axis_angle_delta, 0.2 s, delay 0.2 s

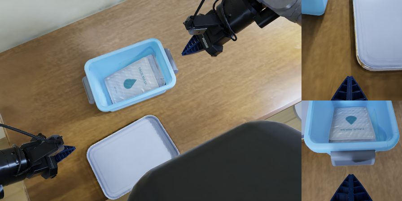R 413 -237 140, 6 64 -76, 99 -10 0, 0. L 317 192 52, 1 -70 -71, -100 -3 2, 0. Camera 145 10 853, 24 -12 -96, -44 -90 0

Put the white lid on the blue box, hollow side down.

right position: 0.0 0.0 0.0; rotation: -0.51 -0.17 0.84 0.1
left position: -7.1 3.9 -1.2; rotation: 0.72 -0.27 0.64 3.5
